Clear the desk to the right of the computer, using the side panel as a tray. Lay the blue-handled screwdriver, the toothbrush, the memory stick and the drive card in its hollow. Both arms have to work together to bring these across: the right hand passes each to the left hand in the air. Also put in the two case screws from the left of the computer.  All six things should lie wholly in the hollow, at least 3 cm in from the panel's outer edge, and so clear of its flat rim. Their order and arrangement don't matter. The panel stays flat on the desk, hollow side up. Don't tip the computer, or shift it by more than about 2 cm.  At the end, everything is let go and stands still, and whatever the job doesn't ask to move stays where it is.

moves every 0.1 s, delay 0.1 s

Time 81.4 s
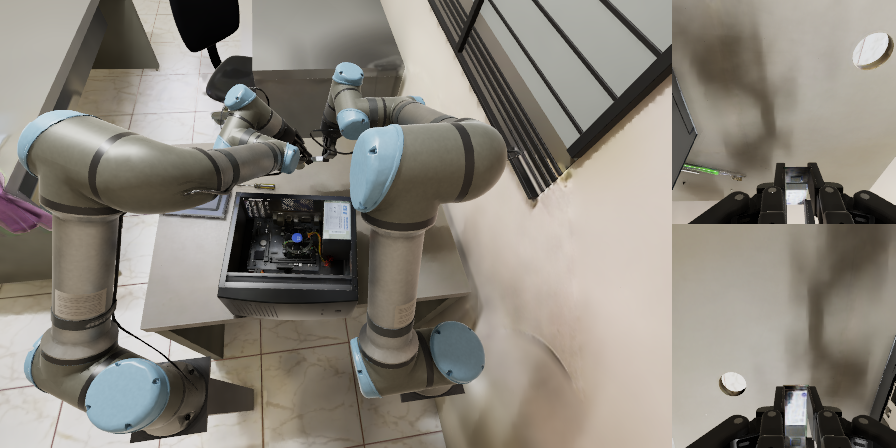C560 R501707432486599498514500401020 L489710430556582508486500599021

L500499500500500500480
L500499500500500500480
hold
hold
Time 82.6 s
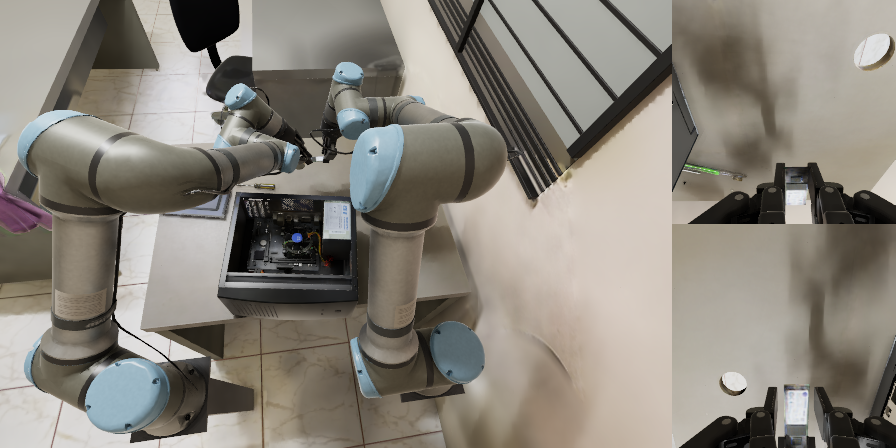C560 R501707432486599498514500401033 L489710430556582508486500599021

R500490499
R500492499500500500493
R500491499500500500493
R500492499499500499494
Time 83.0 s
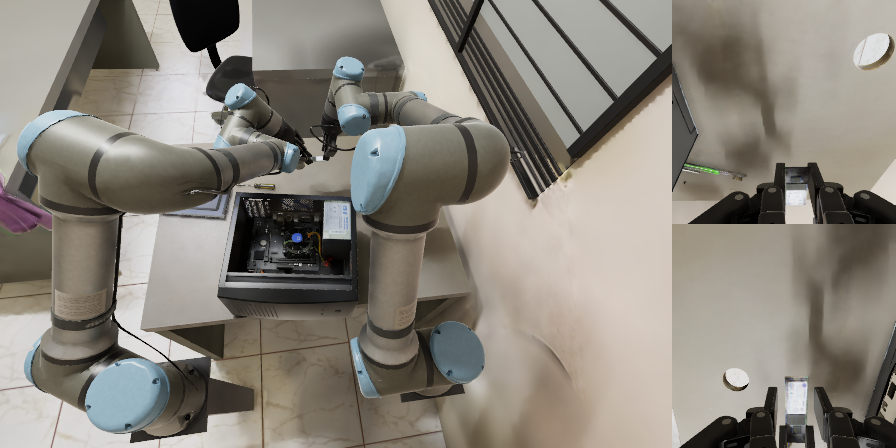C560 R501703432486599498514501401027 L489709430556582508486500599021

R500497499
hold
R499503498
R499503499
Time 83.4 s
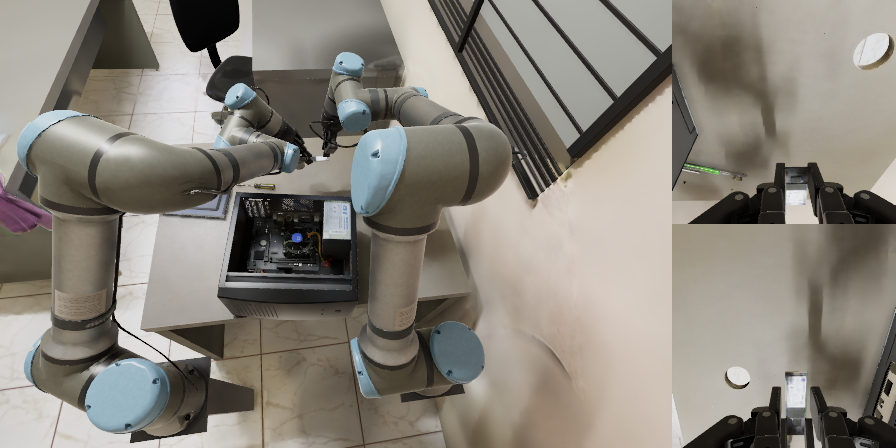C560 R501701433486599498514500401027 L489709430556582508486500599021

R499503499
R500502499
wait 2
L494502502
L477506506501501501490
L452513511501502502490
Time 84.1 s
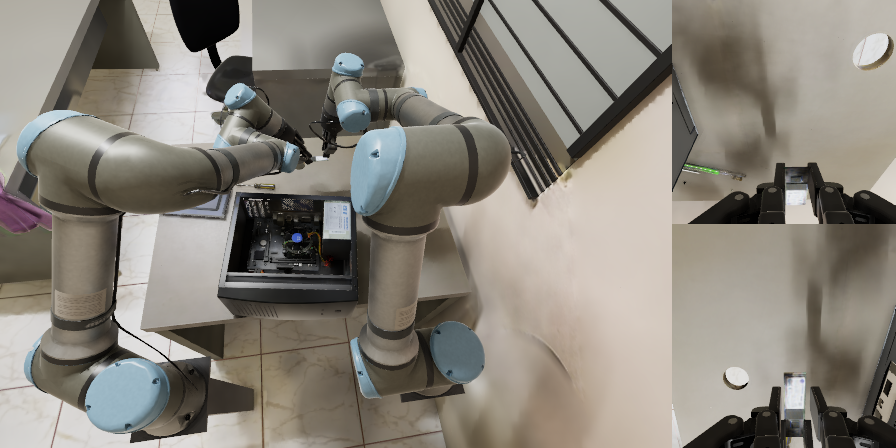C560 R501702432487599498514500401027 L488709431556582508486500599021

L426521513500503504490
L405526513499503504490
L389529509499504504490
L378531501499504503490
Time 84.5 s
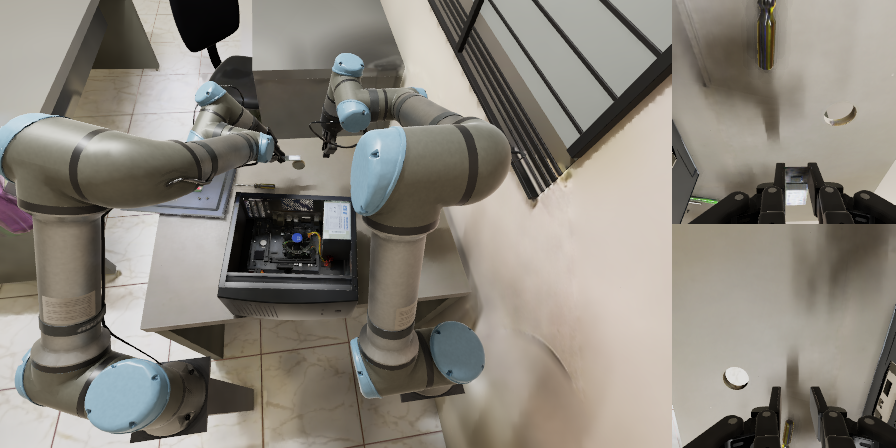C560 R501702432487599498514500401027 L460716435553585507490499599021

L372531492499505502490
L370530482498505500490
L374527474498505499490
L382525466499505498490
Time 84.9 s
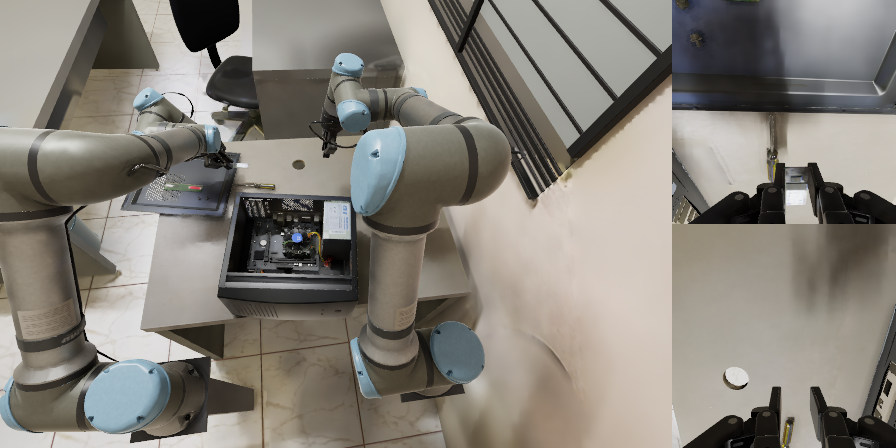C560 R501702432487599498514500401027 L408727430552585501497500600021

L394522461499504497490
L409519460500504496490
L426514463500503496490
L446511470500502496490
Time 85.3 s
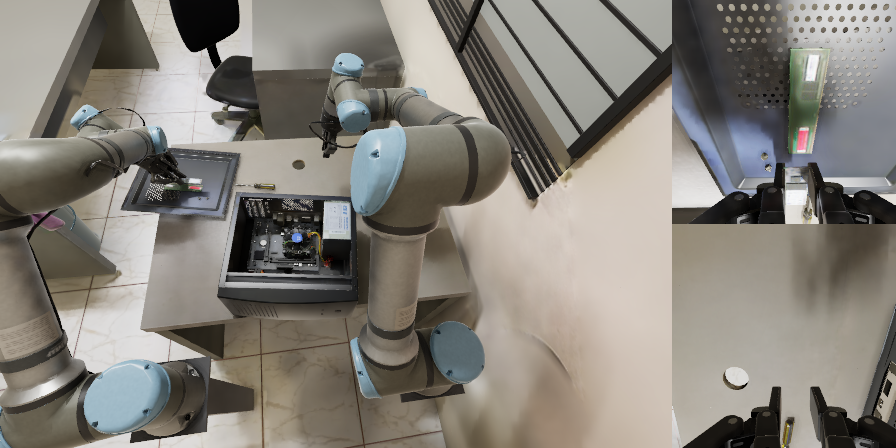C560 R501702432487599498514500401027 L376733417555584499502500600021

L468508480
L487505491
L497503497
L499503498
